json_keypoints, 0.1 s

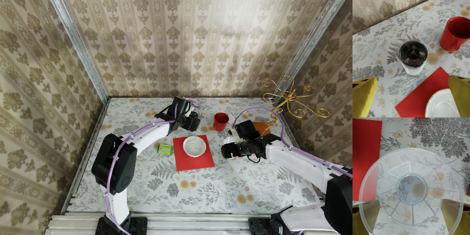R 310 -185 90, 39 11 -91, 24 -97 -2, 79. L 451 34 159, 63 -37 -68, -51 -86 -1, 92. Camera -70 77 811, 63 2 -78, 1 -100 -1
{"right": {"points": [262.9, -198.5, 199.6, 298.0, -136.8, 90.9, 321.3, -233.0, 88.9]}, "left": {"points": [375.5, 78.8, 241.4, 422.2, -13.7, 159.0, 479.8, 82.5, 159.8]}}

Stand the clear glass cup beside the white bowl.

{"right": {"points": [292.7, -168.5, 196.7, 343.4, -126.7, 92.1, 356.2, -184.0, 91.9]}, "left": {"points": [375.5, 78.8, 241.5, 422.0, -14.0, 159.1, 480.0, 82.8, 159.9]}}
